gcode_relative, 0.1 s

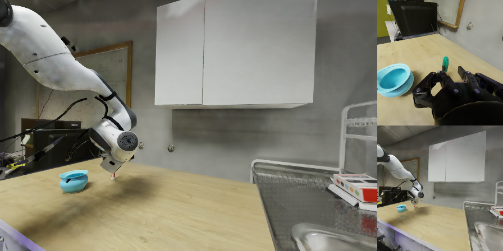R 567 75 108, 53 72 -44, 82 -58 3, 43. Camera 26 -526 325, 94 34 -1, 34 -94 3

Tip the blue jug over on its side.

G91 G1 X-2.9 Y1.0 Z1.3 A-1.5 B-1.5 C3.3 S42.3
